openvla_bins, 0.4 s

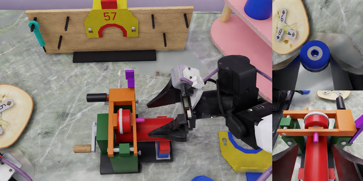R 38 62 590, -98 12 13, -4 -86 52, 68. L -333 185 630, 22 -39 90, 70 70 13, 58. Camera 706, -1 -51 -86

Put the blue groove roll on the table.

128 128 128 128 128 128 202 149 120 118 117 99 171 133
